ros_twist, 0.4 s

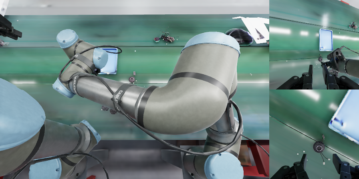R 443 256 86, 0 1 -100, 50 -87 -1, 64. L 480 470 381, 24 -39 -89, 0 -91 41, 26. Camera 76 1 759, 40 0 -91, 0 -100 0

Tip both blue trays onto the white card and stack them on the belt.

right_twist: {linear: {x: 0.002, y: -0.004, z: -0.115}, angular: {x: 0.00, y: 0.00, z: 0.00}}
right_gripper: {position: 0.064}
left_twist: {linear: {x: 0.000, y: 0.000, z: 0.000}, angular: {x: 0.00, y: 0.00, z: 0.00}}
left_gripper: {position: 0.026}
